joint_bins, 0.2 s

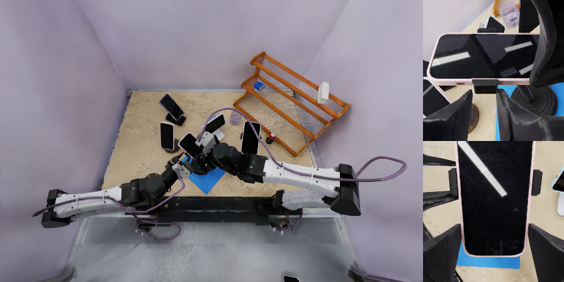R joints 70 74 55 -10 17 6, 177 44 213, 56 68 -47, 79 -61 4, 75. L joints -78 27 18 2 -43 22, 171 115 213, 82 -56 -10, -54 -71 -46, 26. Camera -108 12 855, 48 0 -88, 0 -100 1

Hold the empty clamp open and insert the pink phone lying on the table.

128 128 128 128 127 128 97 128 128 128 128 128 128 0
